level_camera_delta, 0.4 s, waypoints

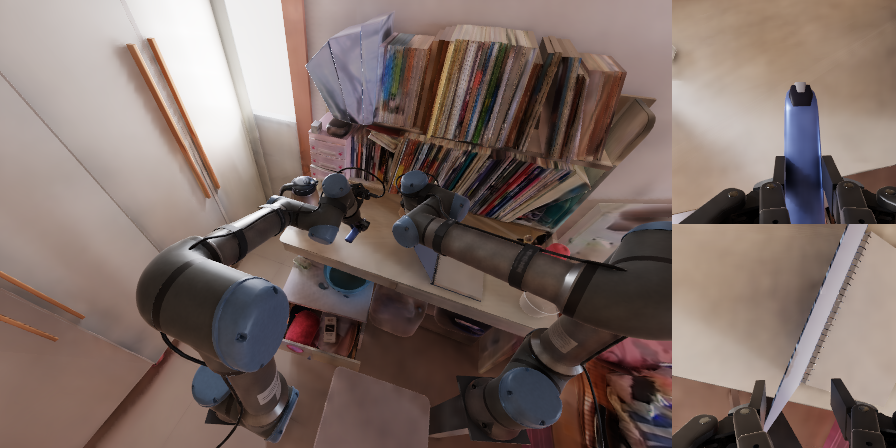R 316 760 584, 30 95 1, 95 -30 2, 47. L 75 740 642, 26 92 29, 83 -6 -55, 27. Camera 941, 0 75 67, 100 0 0

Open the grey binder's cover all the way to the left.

R437579529500500466503 L373476550502512504473
